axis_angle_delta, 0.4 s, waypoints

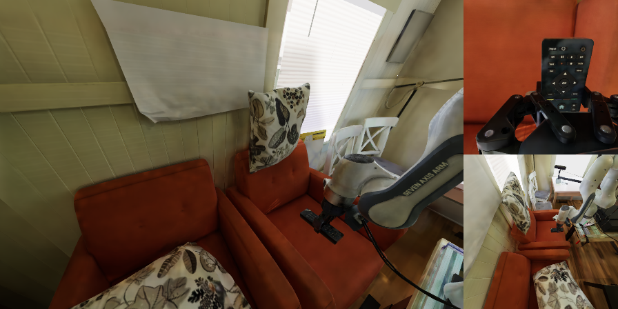R 374 135 -20, -2 0 -100, 3 100 0, 55. Camera 256 663 548, 73 -45 -52, -50 -86 3

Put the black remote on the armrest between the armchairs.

position: -2.2 12.2 -0.6; rotation: -0.10 -0.96 -0.27 1.5; gripper: 1.6
